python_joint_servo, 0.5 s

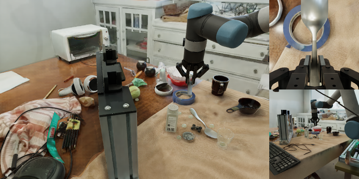R joints -193 -65 93 -124 -98 45, 656 -48 135, 7 -16 -98, -85 -53 2, 11. Camera 316 595 498, 63 -59 -51, -69 -72 -2
arm.servo_j([-3.365, -1.136, 1.629, -2.173, -1.716, 0.784])
arm.gripper.move(0.011)

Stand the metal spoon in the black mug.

arm.servo_j([-3.620, -1.203, 1.484, -1.871, -1.581, 0.177])
arm.gripper.move(0.000)
